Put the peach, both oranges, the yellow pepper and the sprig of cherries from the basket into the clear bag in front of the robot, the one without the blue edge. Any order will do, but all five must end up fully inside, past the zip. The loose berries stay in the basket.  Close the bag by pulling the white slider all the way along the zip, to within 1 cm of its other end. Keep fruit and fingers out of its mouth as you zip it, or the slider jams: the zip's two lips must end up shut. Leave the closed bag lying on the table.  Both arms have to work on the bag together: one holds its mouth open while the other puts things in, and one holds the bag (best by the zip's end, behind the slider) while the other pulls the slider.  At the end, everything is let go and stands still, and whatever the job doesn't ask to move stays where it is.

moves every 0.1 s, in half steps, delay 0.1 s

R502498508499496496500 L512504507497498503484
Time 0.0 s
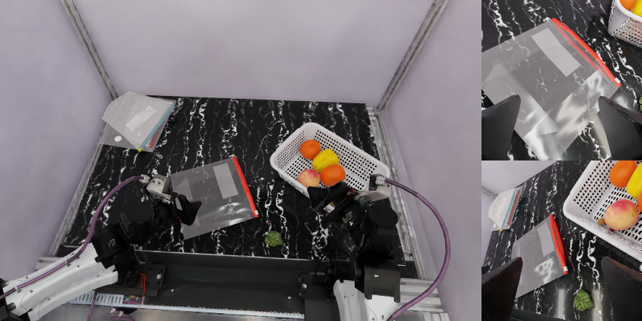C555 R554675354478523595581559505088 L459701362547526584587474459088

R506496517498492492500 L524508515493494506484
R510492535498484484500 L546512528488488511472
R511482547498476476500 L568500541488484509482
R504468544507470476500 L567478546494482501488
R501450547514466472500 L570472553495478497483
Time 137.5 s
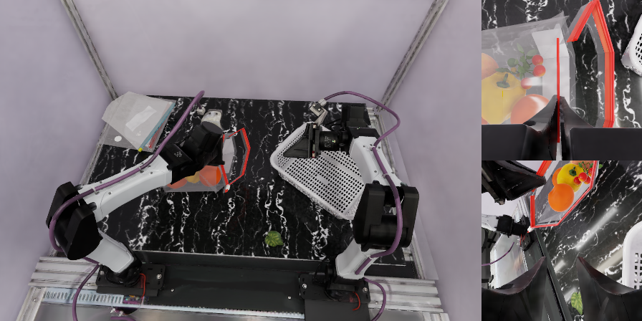C555 R533681390407527524536573558033 L483691396524559577597488478001

L504576516515498554499
L499572521520496557499
L497568523522496556499
L497558523523496554514
L497552523522496550505
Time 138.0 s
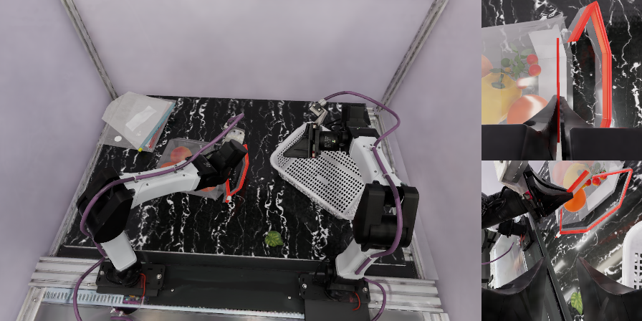C555 R533681390407527524536573558033 L486709397507561579595520476002

L496530519520496540516
L494512518518494531509
L497486513515496519517
L498468511515496511507
L510442506513500511505
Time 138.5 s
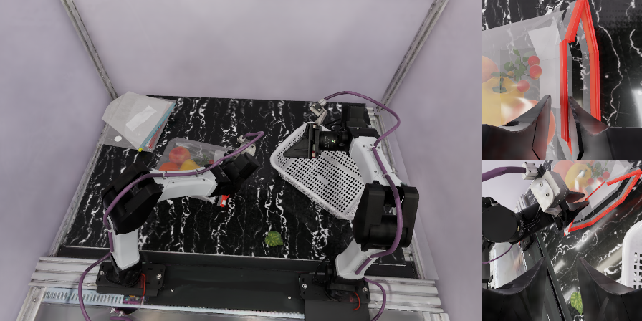C555 R533681390407528524537573558033 L486719399496557582589540476022

L519420504513504511500
L525406494514510517500
L521402485514512523500
L503424468514518534500
L492436459515522537500
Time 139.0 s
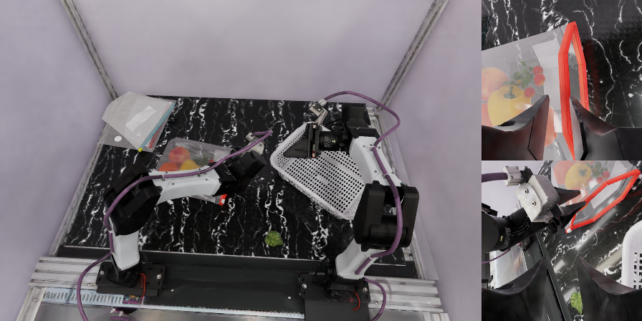C555 R533681390407528524537573558033 L491711398498553585584547473024

R493506496494502501500 L480450451518528541506
R484510494490504502500 L474464444519530543506
R464518488479508505500 L475470446521532542506
R444522483468512506500 L482470451522532540500
R425522479463514507500 L484468452524532539500
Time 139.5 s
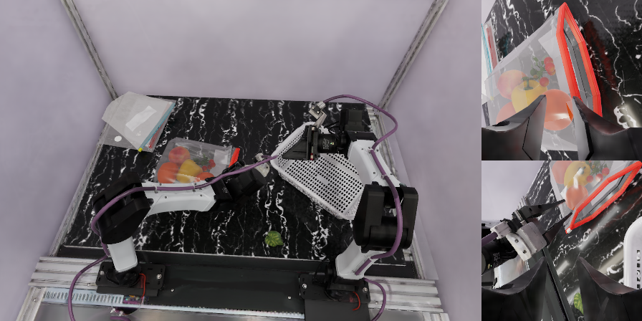C555 R531684389407528525537577552033 L488711388503549587563567460031

R420522482459518508500 L487466454525532537500
R421522488457524508500 L486468452525532537500
R422522492455526509500 L486470452525532535500
R422520494455528511500 L481482455523530536500
R421518496455528511500 L477494456523530536500
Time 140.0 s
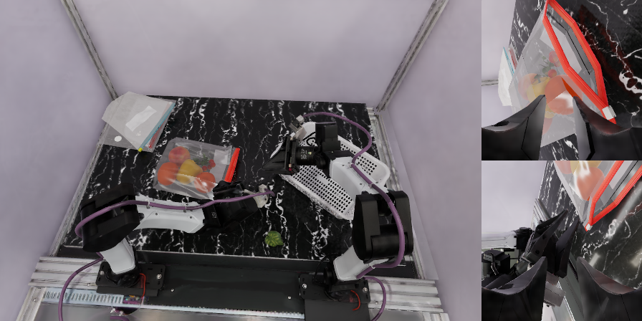C555 R516692382408532523538589526033 L486713377513544589533583454031

R422522494457528510500 L469512458523530536500
R426524493461526509500 L467524459523532536500
R436534489469524509500 L470524462522530532500
R446540488477520508500 L478514470521526526500
R459538493483516506500 L491502480518520516500
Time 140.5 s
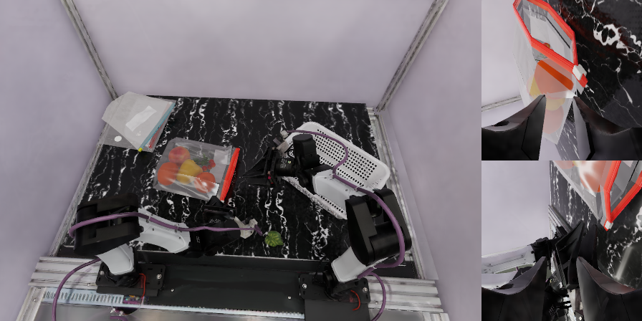C555 R501699376410535525536593497033 L477724367523542588497591458031

R468534495489514505500 L497496486517512510500
R475528498493512504500 L498494492514508507500
R476526495497510503500 L499494494512504505500
R478524495497506503500 L497494495509502504500
R481522498499506502500 L497494495507500504500
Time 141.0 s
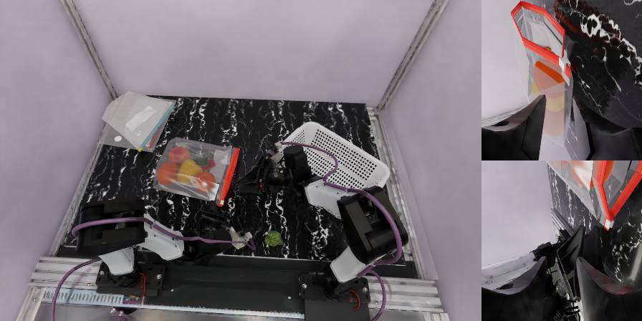C555 R496704373410535527534594490033 L477725365529538588490592463031

R485520499 L495496495505500505500
R487520497 L493496498505500505500
R486520495498504500500 L493496498505498505500
R484522494 L495494497505498503500
R486520495 L498494499505498503500
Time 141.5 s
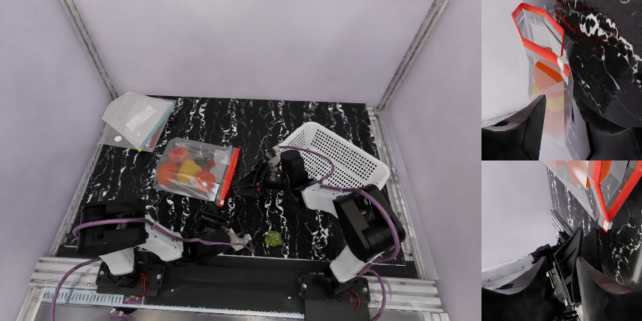C555 R495706373411535528533594489033 L476725365529538588489592464031

R489516498 L498494499505498503500
R494512501 L496494499
R494510501 L496496499
R494510501
R496510501
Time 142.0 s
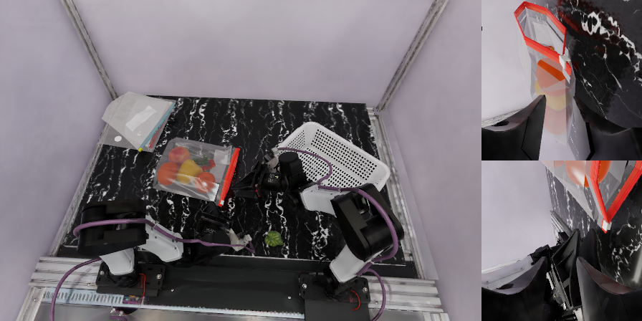C555 R494707372411535528533594489033 L476725365528537589488593465031

R496510499
R498506499
hold
hold
hold
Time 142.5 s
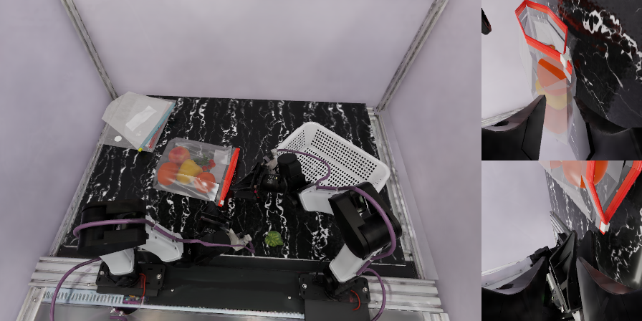C555 R493709372411535529533594488033 L476724365528536589488593466031

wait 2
L503508505500498500500
L507516513
L514524525498496500500
L520524540
L525514545501496494500
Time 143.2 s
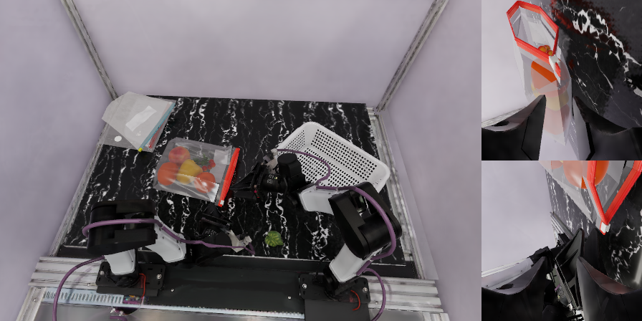C555 R493708372411535529533594488033 L475728365526538589484592465031

L533504541500500490500
L533496527499504488500
L531492519499504488500
L528492512500504490500
L523494511500504490500
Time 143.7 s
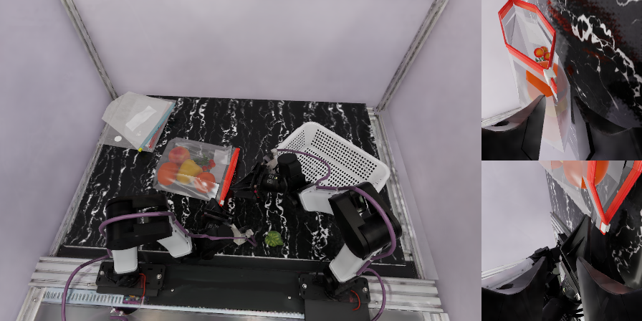C555 R493708372411535529533594488033 L476730370523537590485593465031

L523494509498504492468
L519494510498502492468
L516496508499502494480
L509500504499502496495
L506504499498502499495
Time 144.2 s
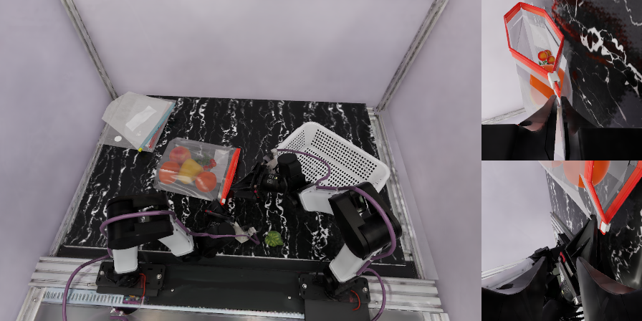C555 R493708372411535529533594488033 L478729372525536590488593466005

L503506497498502500495
R500502498498498500500 L501504498
R498500499 L500504500
R495500497496492501500 L498496499503498497495
R491498496496488501500 L498486499506496492495
R486496495497482503506 L496468499514490482495
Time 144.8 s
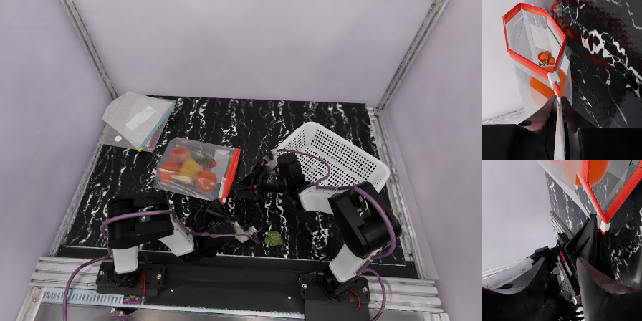C555 R493709372411536528533593487033 L479729372526536590489593466005

R483488498499480504506 L494452499521486474495
R484482500501480504505 L487440499527480469495
R485482497503480503500 L483436496529478468496
R489484497503484503500 L478444495526478473497
R491486498503486503500 L476450493525480477498
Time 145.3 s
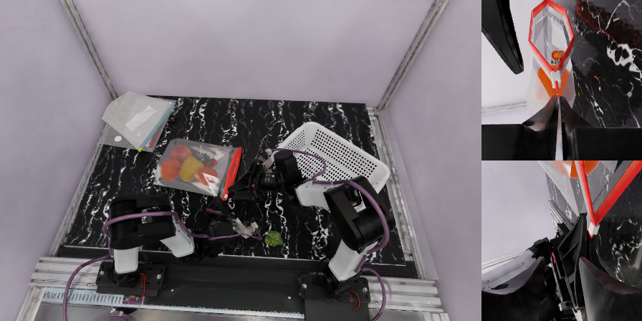C555 R491710371409536519534593487038 L481723373526523594505597475002

R494488499503490503500 L474456494522480480498
R492486502505490503500 L474460494519482483498
R493486504505492503500 L474460494517482484498
R493484504505492503500 L476464493515484484498
R495486503504494501500 L475468492515484486498
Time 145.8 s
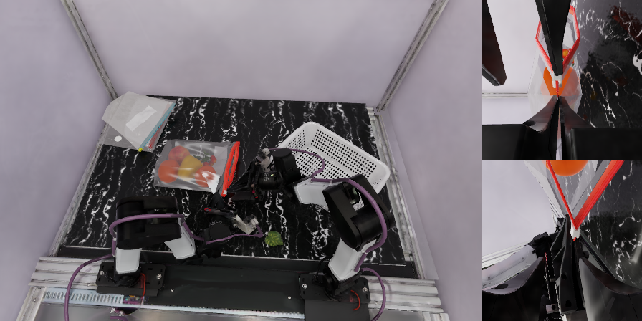C555 R491709370408535514534593488038 L480717373522511597516598485002

R498494500 L477470491513486487498
L477476491512488489498
L480480493508490490499
L482486492505492495499
L482490492503492497499
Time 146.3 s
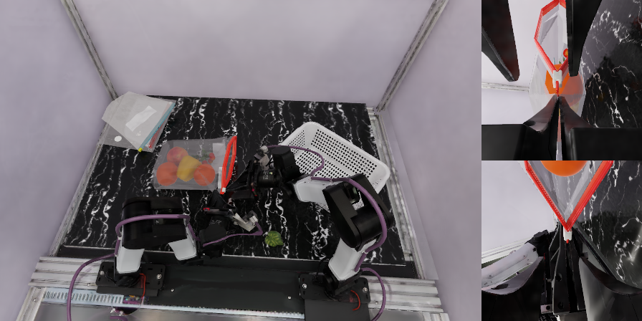C555 R490708370407535512534594490038 L479713373519505598523597491002

L484492492501492498499
L484492492501492498499
L484494492502494500499
L486494495
L491494498
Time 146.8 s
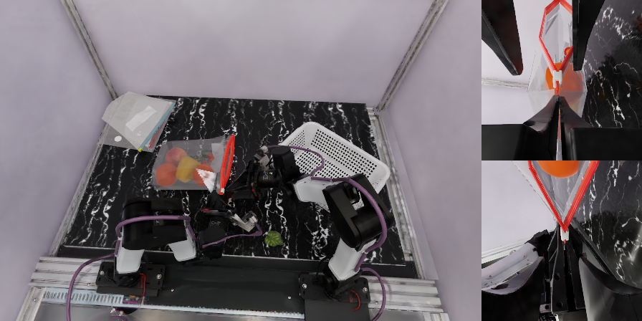C555 R490708370407535512534594490038 L478713372517504599522597492002

L496494499
L500496500
hold
hold
hold
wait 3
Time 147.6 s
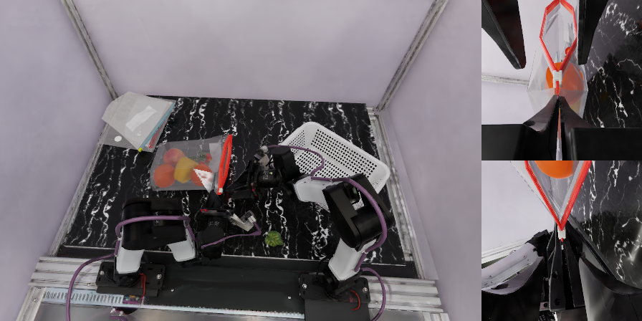C555 R490708370407535512534594490038 L477712372515503599523597493002

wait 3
R493500504
R487502507
R476504512
R470508511500502500500
R470508511
R474508510
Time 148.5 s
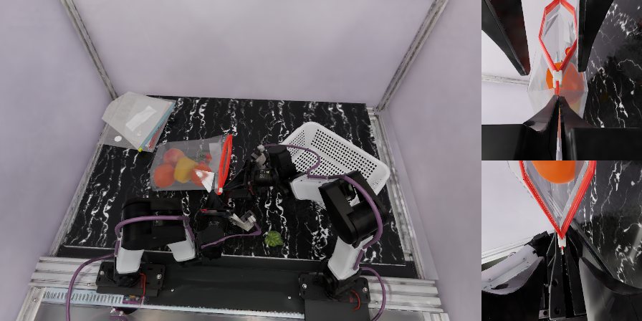C555 R487709371407535511534593490038 L477712372515503599523597493002

R476504512
R478504511502506501500
R478504510
R480504509
R480504511
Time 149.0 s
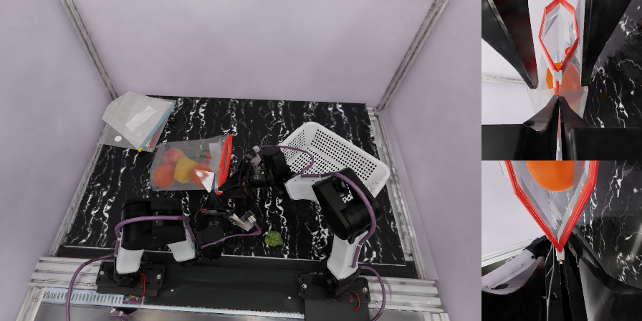C555 R484711372407536512535593490038 L477712372515503599523597493002

R486500510
R490498509
R493496506
R495496505
R495496505
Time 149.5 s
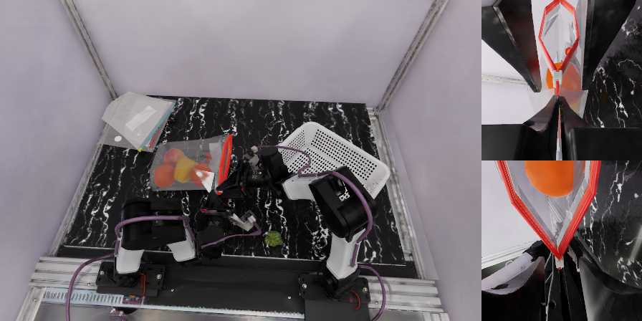C555 R482712373407536513534593490038 L477712372515503599523597493002

R495496503
R495496503
R497498503
hold
hold
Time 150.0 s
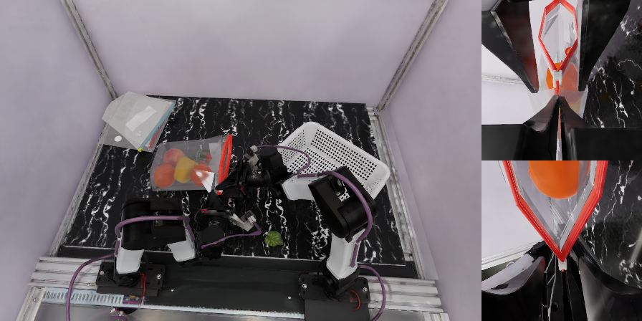C555 R481711373407535514534594490038 L477712372515503599523597493002

hold
hold
R502500500500500500461
R500500500500500500461
R500500500500500500475
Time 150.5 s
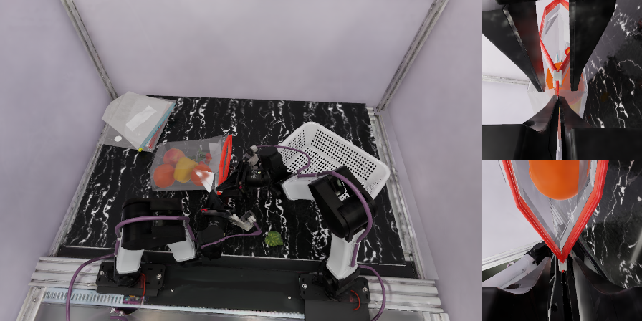C555 R481711373407535514534594490007 L477712372515503599523597493002

R500500500500500500493
R500500500500500500493
R500500500500500500493
R501500506
R503500512
R503502530500502500493
R505502546500506500493
R507502564500506500493
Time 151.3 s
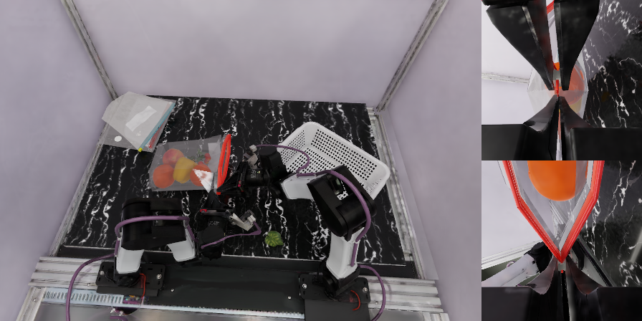C555 R481711374407534512533594490007 L476712372513503599523597494002

R513502581500510498493 L506500499
R518502601501510498493 L508500498
R520504610501512498493 L510500498
R520504608501512496493 L510500498
R520504598501510496493 L510500498
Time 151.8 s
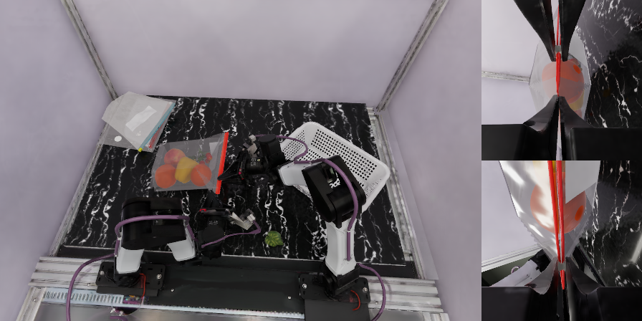C555 R481712387406533512532594490007 L476712372513503599523597494002

R519502578501510496493 L508500498
R515504564501508496493 L508500498
R515504554501506496493 L508500498
R512502549499506496493 L505500497
R512502542499506496493 L505500497
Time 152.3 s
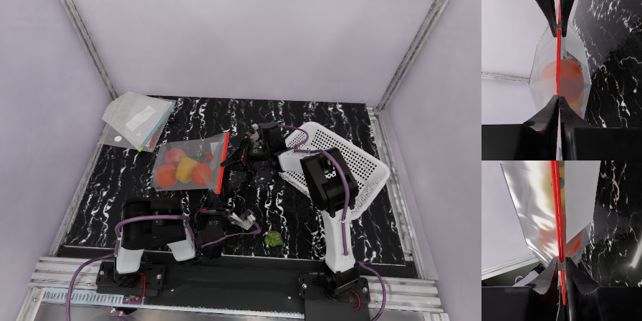C555 R483713400407533514532594490007 L476712372513503599523597494002

R510502535499506496493 L506500499
R509502527499504496493
R508502525
R508504525
R509504527
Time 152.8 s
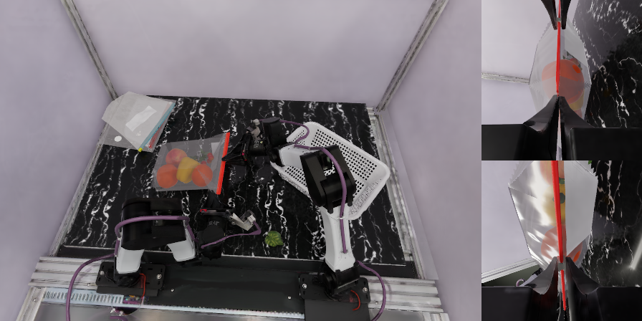C555 R484713405407533515532594490007 L476712372514503599523597494002

R508504523
R508504515
R508504508
R506504507
R506504507
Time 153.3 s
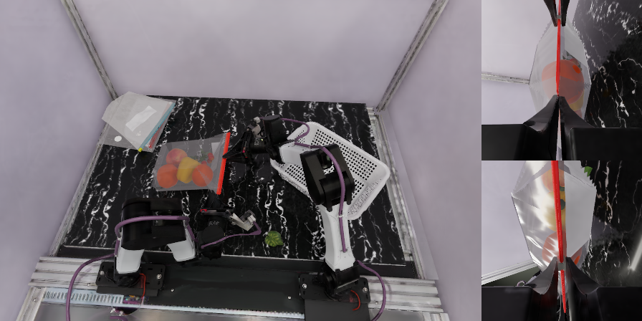C555 R484713407407533515532594490007 L477712372514503599523597494002

R506504507
R506502507
R505502505
R503502503
R502502501
hold
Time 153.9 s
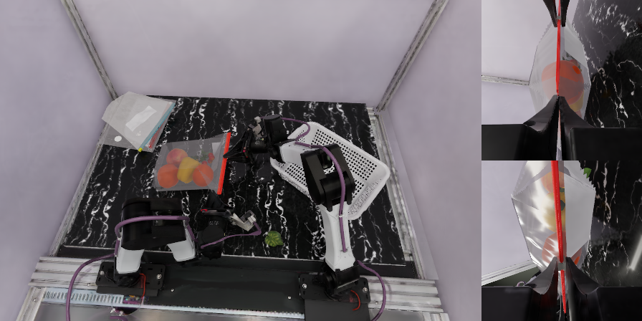C555 R485713408407534515533594490007 L477712372515503599524597493001

L496500499
L496500499
L496500499
L496500499
L496500501
L496500499
L496500499
L496500499
L496500501
L496500501
L496500501
L496500501
hold
L496500501
hold
R500500510
R503502522
R503502549
R505504573
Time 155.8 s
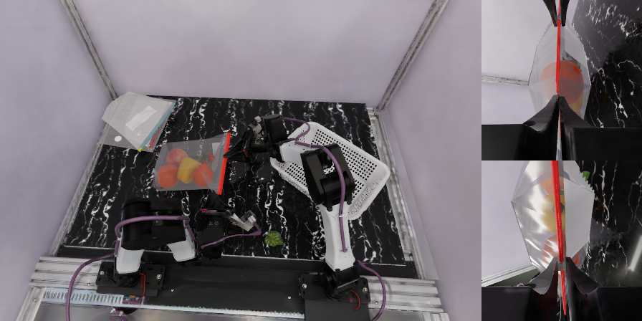C555 R485713409408535516534594489007 L477712372515503599524597493001

R509506590
R513508587
R513508569
R511508555
R511506547499500502493
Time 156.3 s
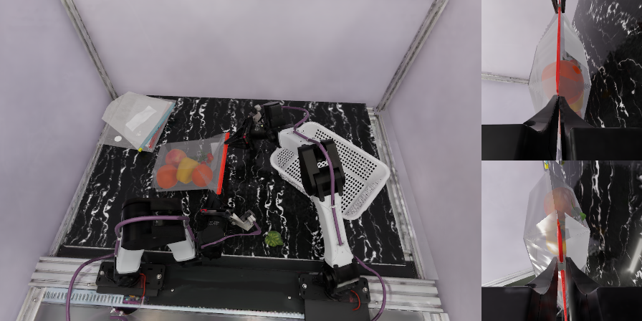C555 R485714425408535517533594489007 L477712372514503599524597494001

R510506541
R510506535
R509506529
R508506523
R507506519
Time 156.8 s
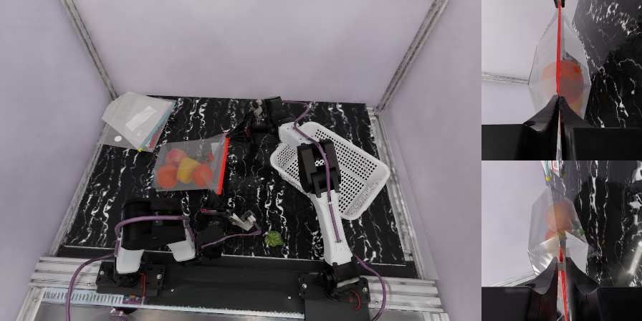C555 R486714432408535518533594489007 L477712372515503599524597493001

R506506517
R507506521
R510506522
R511506522
R513504520
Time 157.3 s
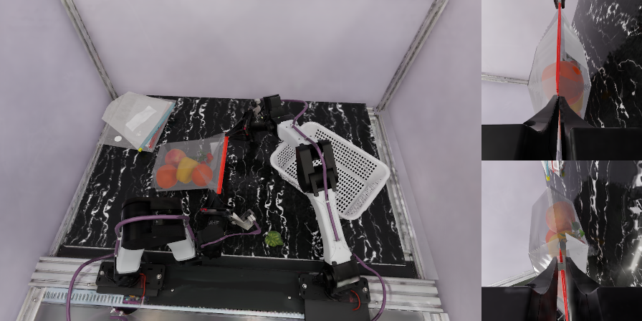C555 R485714432407535514533594488007 L477712373515503599524597493001

R515504519 L499500496
R515504519 L499500496
R515504521 L499500496
R515504519 L499500496
R515502519
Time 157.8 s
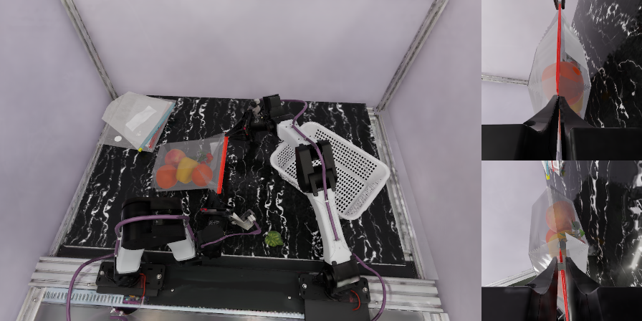C555 R485715432407535514533594488007 L477712373515503599524597493001

R515502519 L499500496
R515502519 L499500496
R512502518504504501514
R512502516504504501511
R509500512504504501522
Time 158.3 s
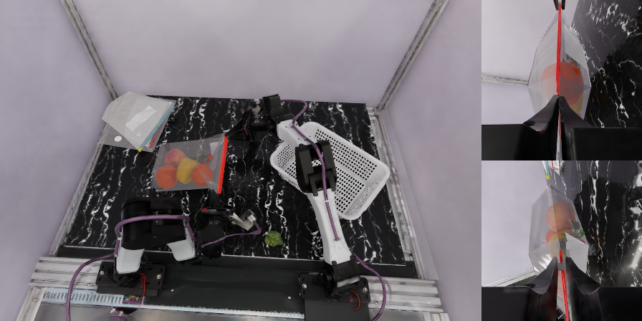C555 R486715434408535515533593487013 L477712372515503599523597493002

R496498493503498503511
R479494472503490503508 L494502501
R472490460501486504500 L495504503500498500498
R486476452501484504500 L500516502498500507498
R504458448501484506500 L504530501496502515498
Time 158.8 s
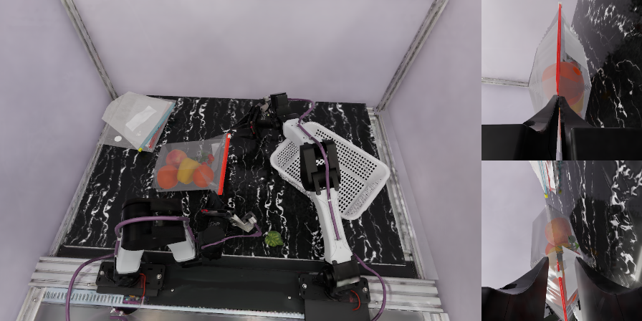C555 R491717439410537523534593484029 L478713372516504599522597493002

R520432446503484505500 L509542502493504524498
R530402443506484507500 L511552502491506529498
R533372449510482508500 L511546502492504525522
R527362448511480510500 L509534502494504518522
R505394445506478509500 L507524502496500509519
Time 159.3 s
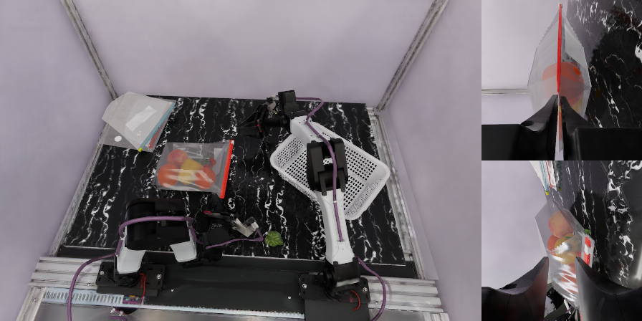C555 R499710437411539525535592482029 L479718372520510598508599489013

R491412447504478509500 L503518503497500505526
R485422446504478509500 L503514503499498502525
R479430447504478509500 L500510502500498500531
R478430452509478510500 L500510502500496500515
R475430455511478512500 L500508502500496500510
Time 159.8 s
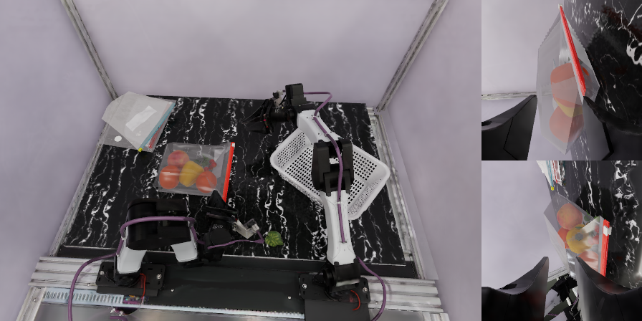C555 R503704436412540524536591480029 L480720371521512597504599487055

R475432457511478512500 L500506502
R475434457511478512500
R475434457513478511500 L496502501
R479440464511480512500 L493500496
R480456470508484508500 L494498491
